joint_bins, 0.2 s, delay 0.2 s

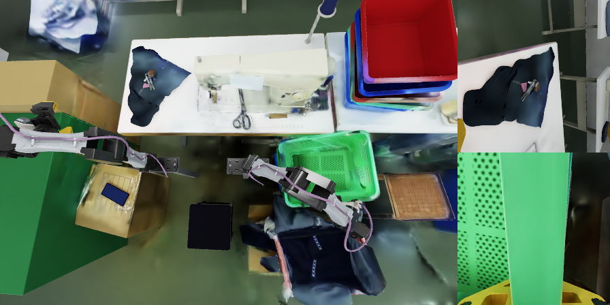R joints -121 125 86 -47 -26 -39, -152 -621 3, 36 -28 -89, -93 -19 -31, 11. L joints 90 82 95 -89 53 -4, 132 481 326, 80 14 -58, 59 -12 80, 93. Camera -116 -205 952, 19 8 -98, 3 -100 -7

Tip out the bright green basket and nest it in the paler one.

128 128 128 128 128 128 0 128 128 128 128 128 128 255
